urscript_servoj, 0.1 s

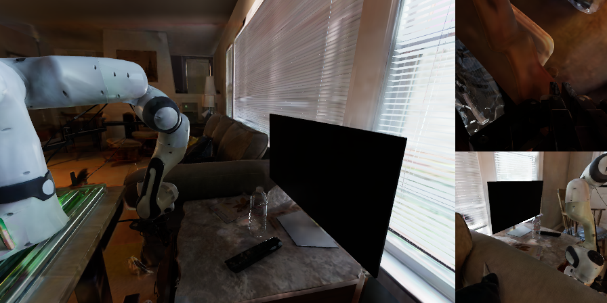R joints 24 84 15 -101 -118 153 96, 261 308 -165, 18 -5 -98, -72 67 -17, 9. Camera 359 -484 509, 25 93 -27, 97 -26 1
servoj([0.4142, 1.4599, 0.2691, -1.7629, -2.0640, 2.6711, 1.6814])
rq_move(228)

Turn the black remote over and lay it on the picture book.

servoj([0.4641, 1.4360, 0.2668, -1.7518, -2.1220, 2.4949, 1.8598])
rq_move(227)
